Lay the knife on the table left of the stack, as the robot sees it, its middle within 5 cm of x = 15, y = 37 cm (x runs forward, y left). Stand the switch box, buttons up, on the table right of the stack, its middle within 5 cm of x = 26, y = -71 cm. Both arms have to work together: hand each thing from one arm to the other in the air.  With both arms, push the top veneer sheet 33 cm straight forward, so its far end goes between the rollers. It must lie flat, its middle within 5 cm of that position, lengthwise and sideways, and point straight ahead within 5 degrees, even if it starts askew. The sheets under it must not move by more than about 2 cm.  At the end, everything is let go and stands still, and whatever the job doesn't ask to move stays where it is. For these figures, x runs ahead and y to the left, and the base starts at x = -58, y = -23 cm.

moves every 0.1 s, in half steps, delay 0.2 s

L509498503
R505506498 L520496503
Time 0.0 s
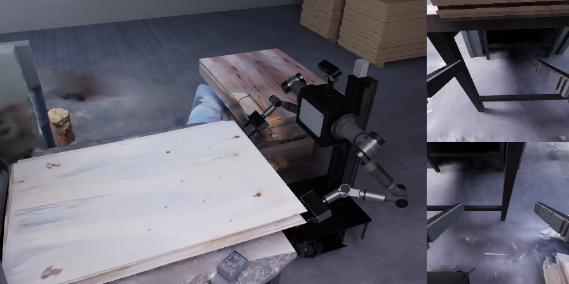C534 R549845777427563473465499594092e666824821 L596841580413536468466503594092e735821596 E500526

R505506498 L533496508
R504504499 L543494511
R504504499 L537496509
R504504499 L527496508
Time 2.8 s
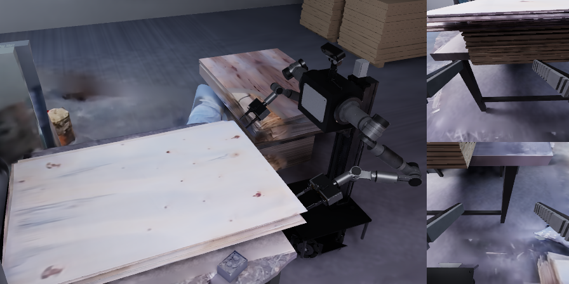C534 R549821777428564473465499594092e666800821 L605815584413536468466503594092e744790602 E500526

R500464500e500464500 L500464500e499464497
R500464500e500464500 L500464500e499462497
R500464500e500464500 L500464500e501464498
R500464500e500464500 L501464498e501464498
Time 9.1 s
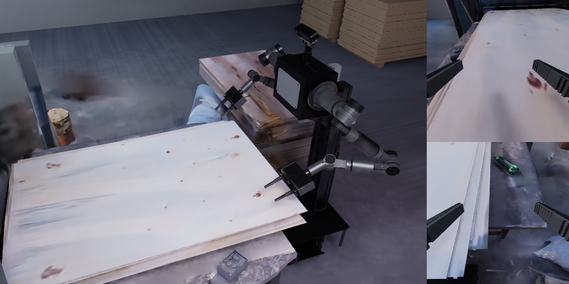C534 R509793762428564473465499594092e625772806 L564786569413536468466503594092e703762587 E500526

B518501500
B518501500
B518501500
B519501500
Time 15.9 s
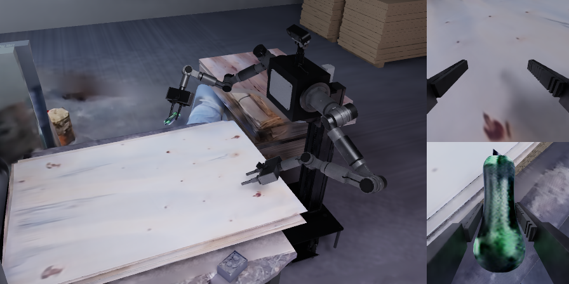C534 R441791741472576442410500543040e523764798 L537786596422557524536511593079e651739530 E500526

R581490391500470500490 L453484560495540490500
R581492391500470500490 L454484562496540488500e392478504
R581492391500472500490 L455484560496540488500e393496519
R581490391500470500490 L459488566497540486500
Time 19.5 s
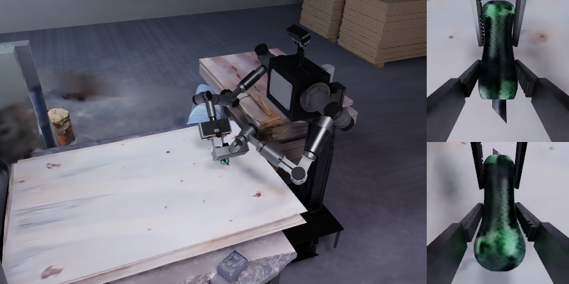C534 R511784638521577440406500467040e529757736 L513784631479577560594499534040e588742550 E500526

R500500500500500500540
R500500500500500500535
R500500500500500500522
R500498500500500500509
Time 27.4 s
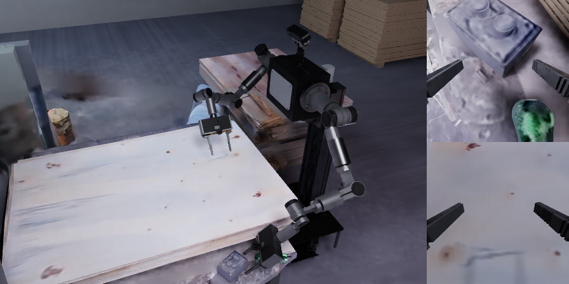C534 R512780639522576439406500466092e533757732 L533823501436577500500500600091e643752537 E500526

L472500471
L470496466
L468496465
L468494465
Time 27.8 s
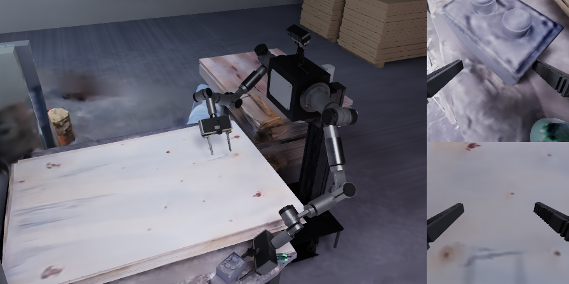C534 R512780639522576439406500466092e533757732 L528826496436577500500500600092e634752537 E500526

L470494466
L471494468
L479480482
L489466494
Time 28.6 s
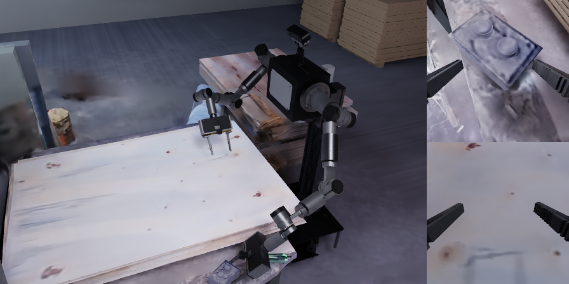C534 R512780639522576439406500466092e533757732 L520817488435576499497499600092e622747535 E500526

L494488506503454486500
L492494504505448485500
L490496505505448485500
L486494503505446485500
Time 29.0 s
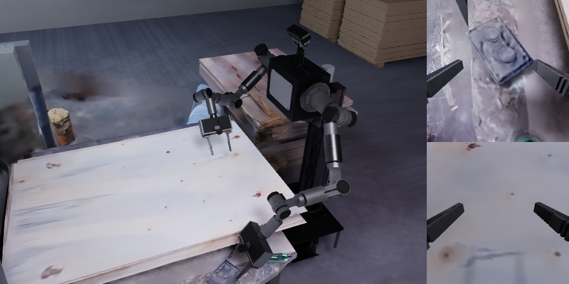C534 R512780639522576439406500466092e533757732 L521813489446582484467496594092e626747535 E500526

L485494507505448485500
L485492505505452485500
L488492504504466489500
L490492505502478494500
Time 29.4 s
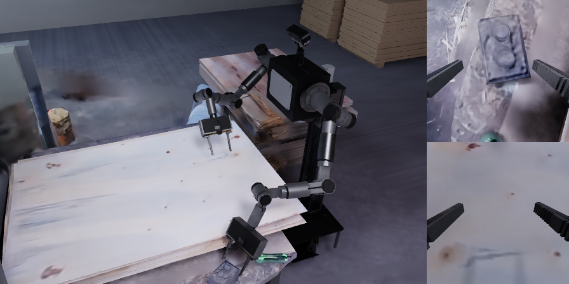C534 R512780639522576439406500466092e533757732 L519812490465589470432498574092e613749539 E500526

L495496502503488499500
hold
hold
hold
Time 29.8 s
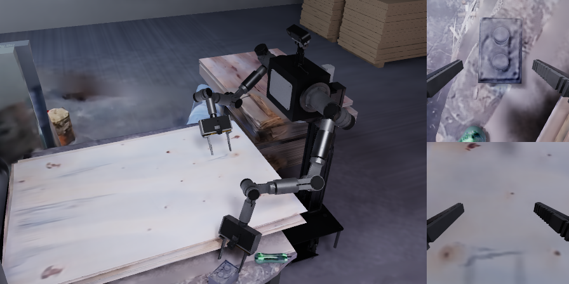C534 R512780639522576439406500466092e533757732 L517812491473591467423499563092e604747542 E500526

hold
L498506499
L496514499500502500500
L493526495
L490536492500502500500
L487540493501504498500
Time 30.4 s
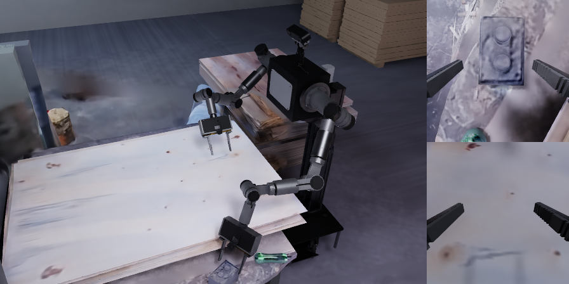C534 R512780639522576439406500466092e533757732 L517814490473591468423499564092e603747543 E500526

L487540493
L489528496500502500500
L492518497
L496508499
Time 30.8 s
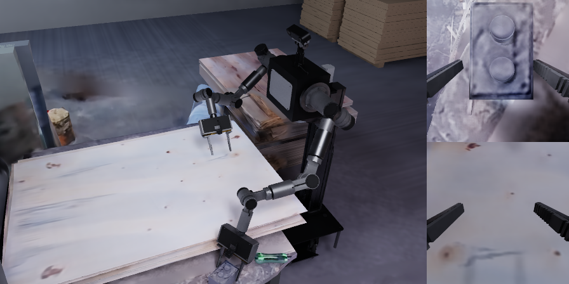C534 R512780639522576439406500466092e533757732 L515822489473591469424500565092e599747545 E500526

hold
hold
hold
L500498500500500500460
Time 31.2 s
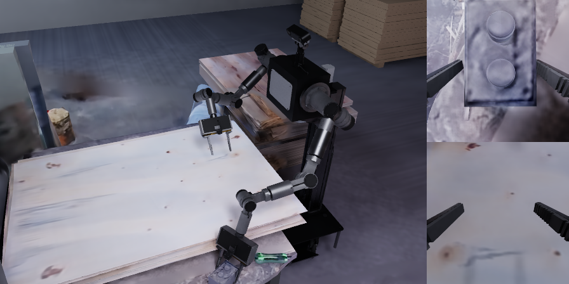C534 R512780639522576439406500466092e533757732 L514824488473591469424500565092e598747546 E500526

L500500500500500500460
L500500500500500500460
L500498500500500500460
L500498500500500500460
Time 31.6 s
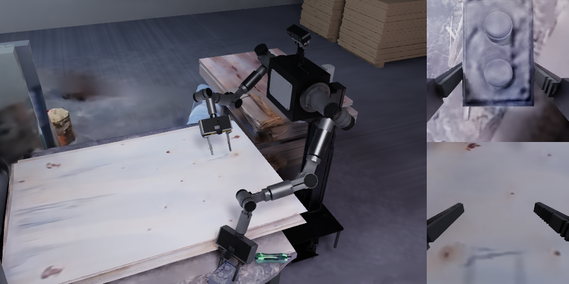C534 R512780639522576439406500466092e533757732 L514823488472591469424500565071e598747546 E500526

L500500500500500500460
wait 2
L500494500
L500488500
L504464501
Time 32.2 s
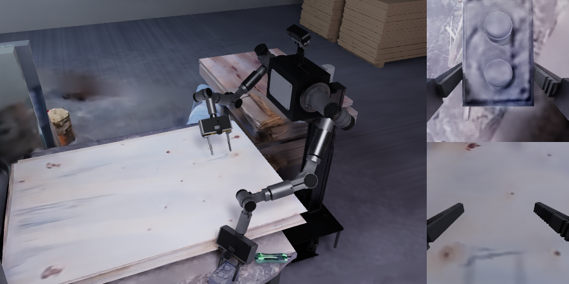C534 R512780639522576439406500466092e533757732 L514823489472591469424500565071e598747546 E500526

L506442502
L508410501
L510390501
L509384510499504502490
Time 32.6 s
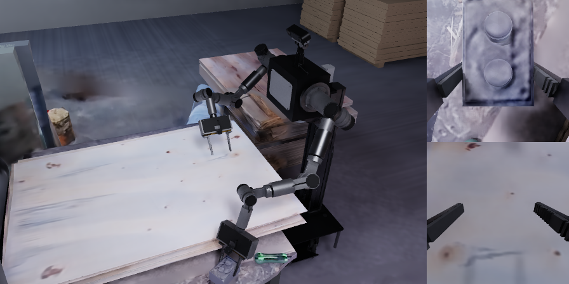C534 R512780639522576439406500466092e533757732 L515815490473591469425500566071e600746544 E500526

L510388520499510502490
L509412546498522499490
L506432566500532500490
L504462591500542500490
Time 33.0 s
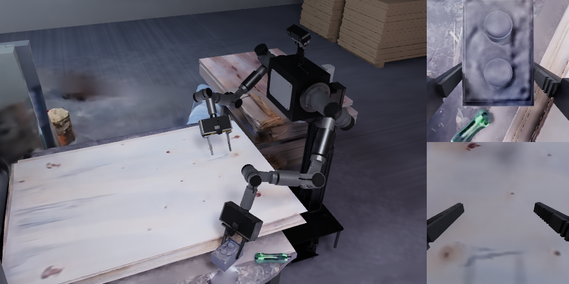C534 R512780639522576439406500466092e533757732 L517792494471591470429500570071e604741539 E500526

L503482610500552500490
L504490620500556500490
L504496625500558500490
L502494624500558500490
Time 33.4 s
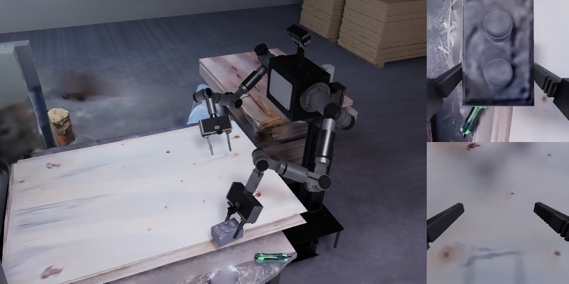C534 R512780639522576439406500466092e533757732 L518784515463591482457500590071e609743537 E500526

L502494624500558500490
L502494624500558500490
L502494624500558500490
L502494624502558501490
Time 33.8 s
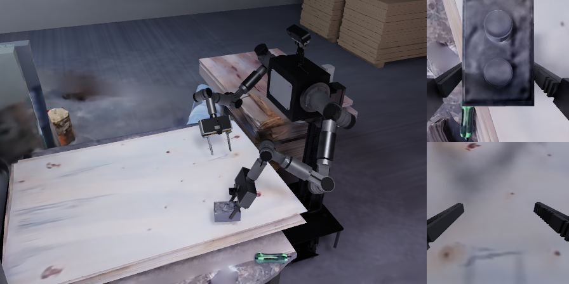C534 R512780639522576439406500466092e533757732 L518783537458591497494500600071e612745537 E500526

L502492626502558501490
L502492626500558500490
L500490625500558500490
L501490623500558500490
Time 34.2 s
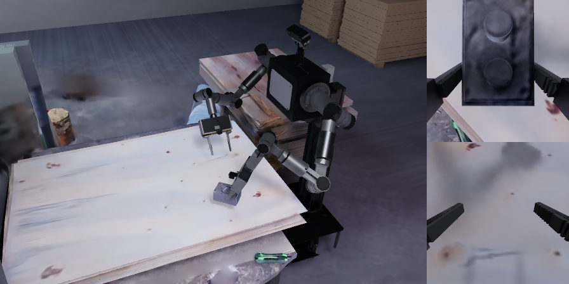C534 R512780639522576439406500466092e533757732 L519782566462591517541500591071e607746540 E500526

L502490626502558501490
L502490626502558501490
L500490623500556500490
L495490615500544500490
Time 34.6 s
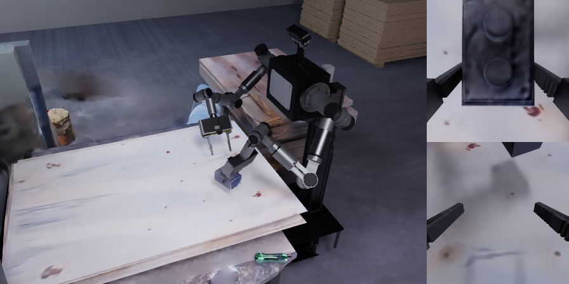C534 R512780639522576439406500466092e533757732 L520781593473591531576500565071e596745546 E500526

L491492607502536501490
L485494596502524501490
L479494588500514500490
L479496571499506502490
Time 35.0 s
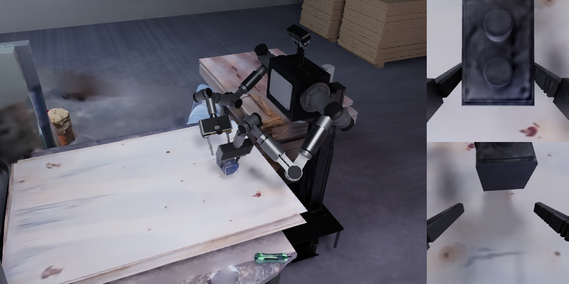C534 R512780639522576439406500466092e533757732 L519780616485591538592499539071e584744556 E500526

L480496556
L485498537
L491498524
L496498511
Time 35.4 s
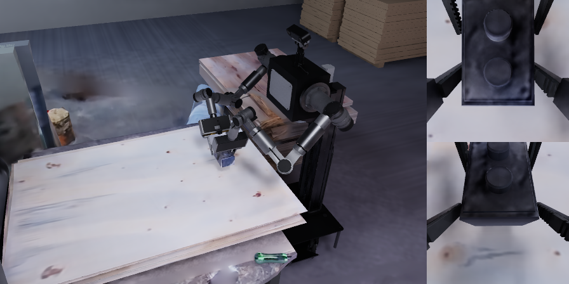C534 R512780639522576439406500466092e533757732 L515780630486591539594500535071e576743565 E500526

L499498504
hold
hold
R501502498502500501460
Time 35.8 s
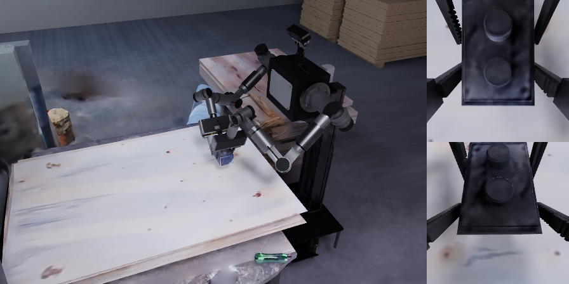C534 R512780639522576439406500466092e533757732 L514780632486591539594500535071e575743566 E500526

R503506497502502501460
R503504497500502500460
R503502499500500500460
R502500501500500500460
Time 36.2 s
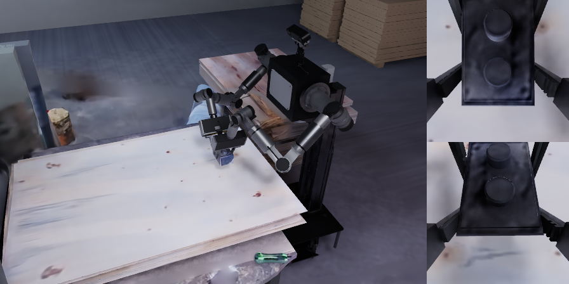C534 R512780639521576439406500466070e533757732 L514780632486591539594500534071e575743566 E500526

R500500500500500500460
hold
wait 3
L500500500501500498522
L500500500501500498522
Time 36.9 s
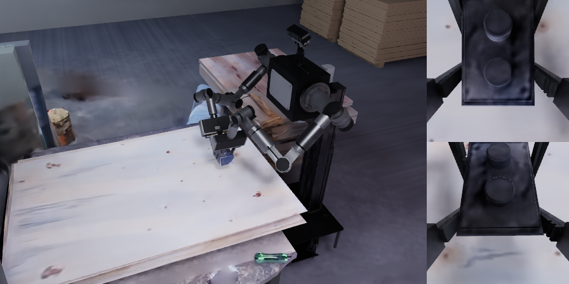C534 R512780639521576439406499467071e534757732 L514780632486591539594500534071e575743567 E500526

L500500500500502500518
L500502500499502502505
L500500500
hold
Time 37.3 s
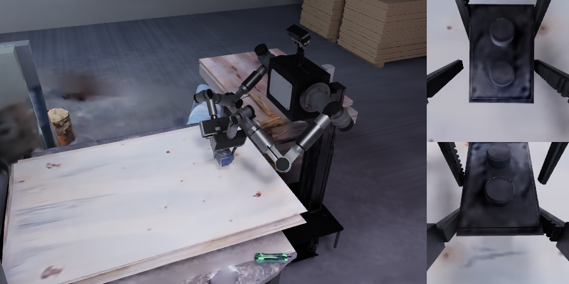C534 R512782639521577440406500466071e534757732 L514779632485591539594500535092e575743567 E500526

hold
R499498504 L501498498
R497498509 L501494496
R489500532 L503480491
R481500553 L507468487
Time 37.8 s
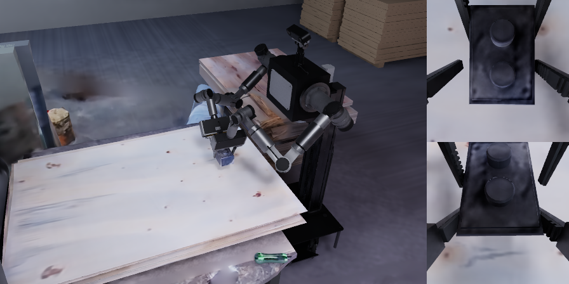C534 R512781639521577440406500466071e534758732 L514779632485591539594500535092e575742566 E500526

R467502580500506500490 L508452477
R456504599500510500490 L510442472500498500500
R443506611500518500490 L511450464501490503500
R437506616500524500490 L510462459502484507500
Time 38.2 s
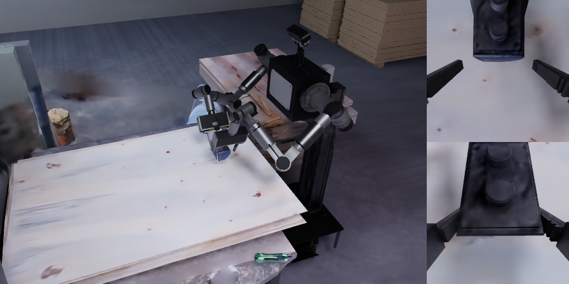C534 R507781652520577439405500468071e532762739 L515771629485591540594500535092e575740564 E500526

R432508618500530500490 L512486455505478510500
R430510617500534500490 L512504453506472513500
R430510617503534499490 L514520450508466513500
R430510617503534499490 L513526447507462515500
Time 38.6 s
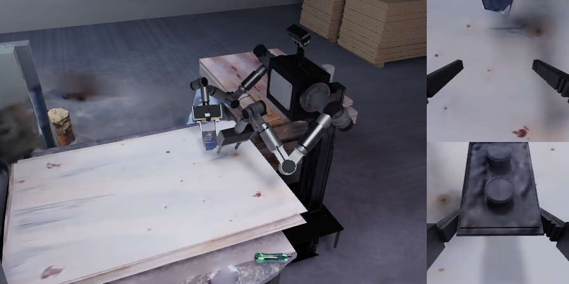C534 R494782676508576436401499487071e531769754 L518765620475588539588504547092e580741558 E500526

R429510617500536500490 L512530447507462515500
R429508617500536500490 L514528450507464515500
R430508617500534500490 L514528448507462515500
R430508617500534500490 L514530448507462515500
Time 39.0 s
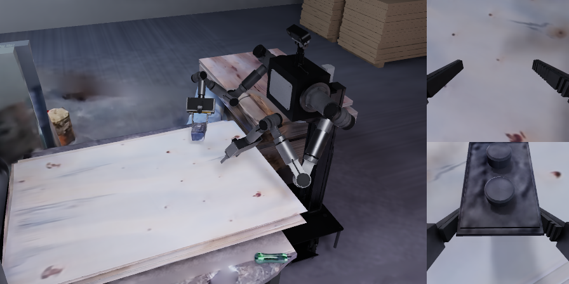C534 R481784698494577436400500509071e531773766 L520769611457583535574510567092e594751552 E500526

R431510617500534500490 L514530448507464515500
R431508617500534500490 L514530448508464513500
R431508617500536500490 L516530450508462513500
R431508617502536501490 L516528450507462515500
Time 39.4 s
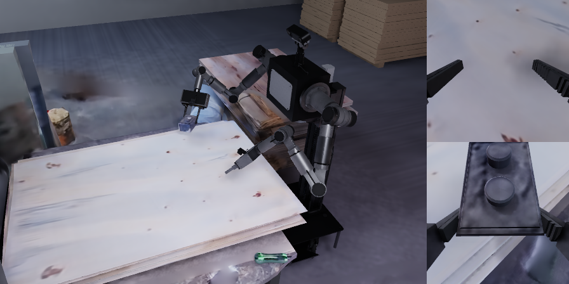C534 R466785722478576439406500534071e532774779 L522774600439575525551513585092e612764552 E500526

R432512614503534499490 L516528450507462515500
R435514611500532500490 L516528448509462516500
R446530591500528500490 L516528450509462516500e590534562
R457546574500522500490 L516530448507462515500e584528568
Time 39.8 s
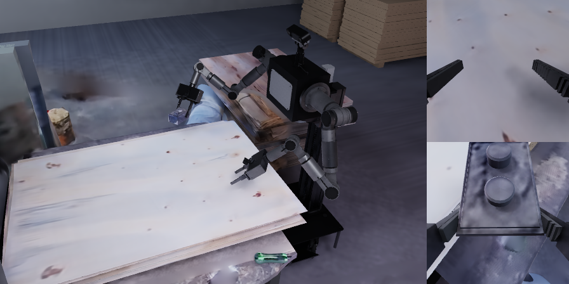C534 R450788750462577448419500559071e533773789 L525781588424565508521512597092e633776563 E500526

R474570544500514500490 L516528448507464515500
R488590523500508500490 L518528449510462514500
R499600504 L517526453508464513500
R503604497 L514526454508466513500
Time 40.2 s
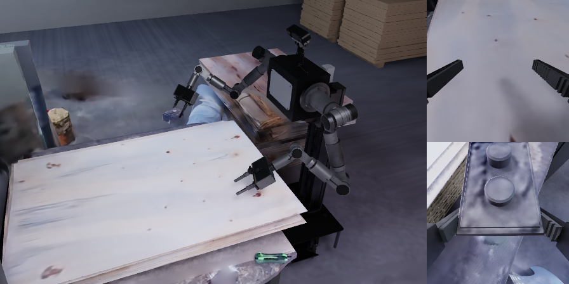C534 R441799763454576454429500570071e537775793 L527786577417555490492507599092e649782578 E500526

R505588493 L511520464507474511500
R504574495 L510516472504480508500
R503550497 L506508483502488505500
R503534499 L505504493501494503500
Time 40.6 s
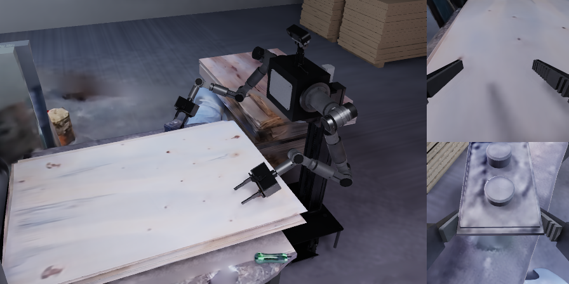C534 R442817763455577455429500571071e544779792 L529790569416549475472501596092e657785593 E500526

R500518500
R500510500 Le504498489
R500504500 Le503498486
hold
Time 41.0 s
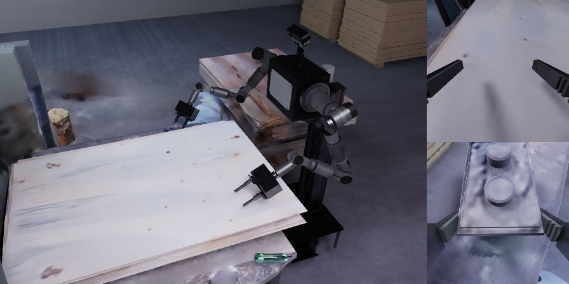C534 R441825762454576455430500571071e546780791 L530791566417547471466499594092e659785598 E500526

hold
hold
R502502501501500498522
R502502501501500498522
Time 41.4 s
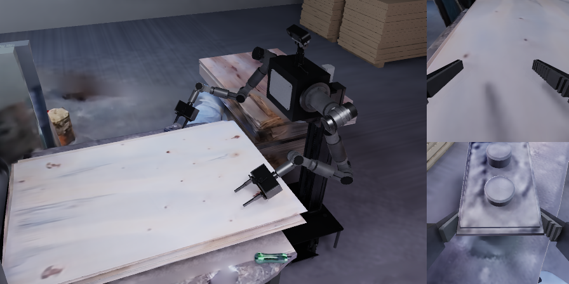C534 R441825762454576454430500571071e546780791 L530791566417547471466499594092e659785597 E500526

R500500500500500500518
R500500500500500500505
hold
hold
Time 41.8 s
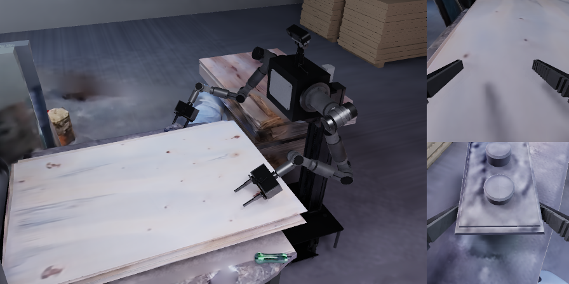C534 R441825762454576455430500571091e545779791 L530791566417547470466499594092e659785597 E500526

hold
R500496500
R500492500
R503472503
R505454504
R506426506
R509406510
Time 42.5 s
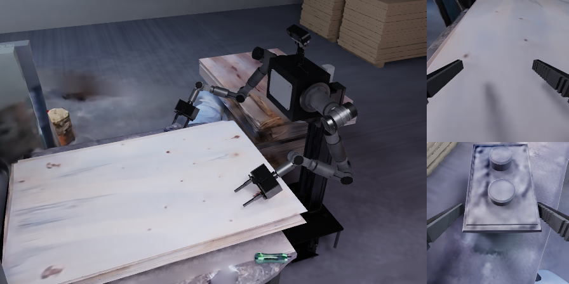C534 R442822762455577455429500571091e545779792 L530791566417547470466499594092e659785597 E500526

R513396505499502502500
R518394498
R526414473498506506500
R534434453497510509500
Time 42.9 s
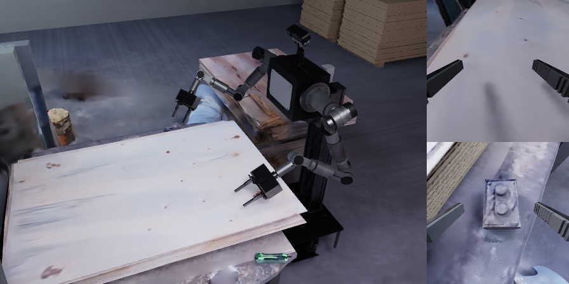C534 R445802763454576455430500571091e542778793 L530791566417547470466499594092e659785597 E500526

R548468424492512510500
R556486408492514512500 Le502498488
R563500395492516512500 Le503498486
R563502389491518514500
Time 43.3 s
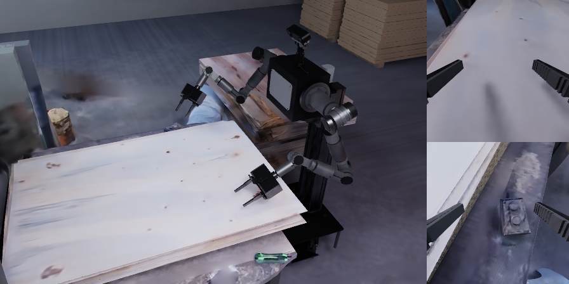C534 R452790752445571456436498577091e548781786 L530791566417547471466498594092e659785597 E500526

R566504387491518514500 L500502500
R566504387491518514500e626506432 L498504499
R565506389492516512500e627492437 L500508500
R561508394492516512500 L500512500
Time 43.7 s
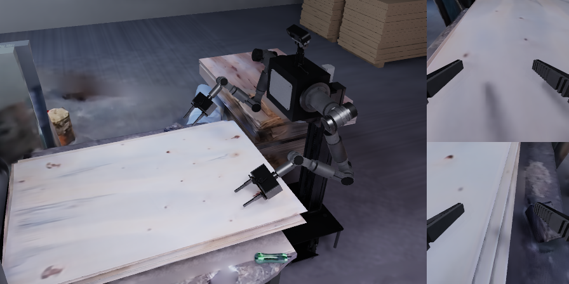C534 R465790729432562460448498585091e571786771 L530792566417547471466499594092e660784596 E500526

R552514408492516512500 L500518500
R545520421492514510500 L500522500
R534528440495510509500 L500522500
R526534452495508507500 L501522498500498500500
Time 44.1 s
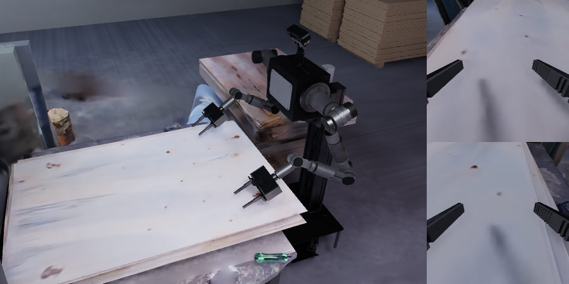C534 R477792708422553466459498591092e596782759 L530795566417547471466499594092e661784596 E500526

R513532469496508505500 L501520498
R509528476497506503500 L500516500e511496493
R505520485 L500510500e508496490
R505512491 L500506500
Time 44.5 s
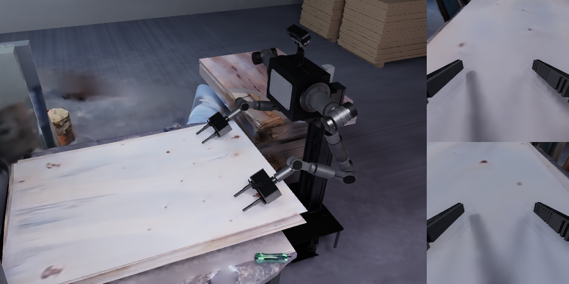C534 R481799699418548469464500593092e607777754 L530799566417547470465499594092e662784598 E500526

R501504496 L500504500
hold
hold
hold
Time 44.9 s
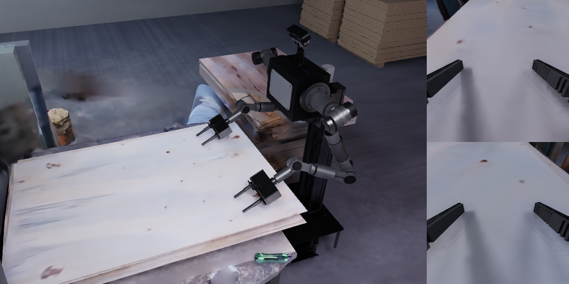C534 R481800698417547470466500594092e609775753 L530800566417547470465499594092e663784597 E500526

hold
L502504501
L500506500
L500504500
hold
